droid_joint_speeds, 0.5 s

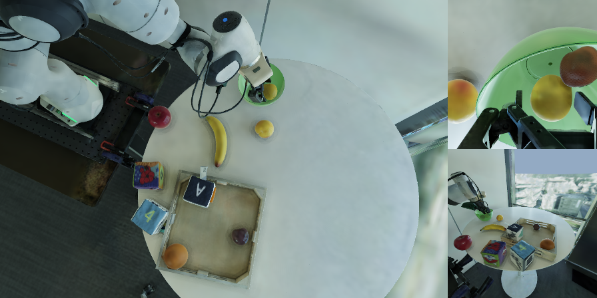R joints 22 25 1 -125 -42 171 55, 580 269 48, 40 5 -92, -13 99 0, 67. Camera 610 -154 977, -8 19 -98, 92 40 0

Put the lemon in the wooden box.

[0.00, 0.00, 0.00, 0.00, 0.00, 0.00, 0.00, 0.28]
